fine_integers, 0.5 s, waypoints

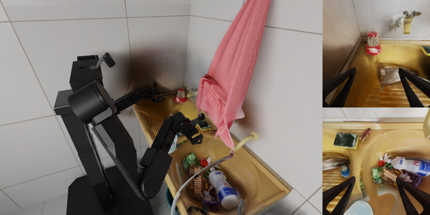R 454 -229 96, 59 1 -81, -1 -100 -1, 99. L 445 237 93, 94 2 -35, 2 -100 1, 99. Camera 53 -731 702, 31 76 -56, 93 -38 0
45362,-22945,9589,-29778,153,-9623,9908,44487,23738,9294,-25774,-310,-17864,9923

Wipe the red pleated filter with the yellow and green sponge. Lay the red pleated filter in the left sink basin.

47319,-21262,7334,-27655,-2224,-12584,9908,47504,24461,9674,-25929,-375,-17504,9923
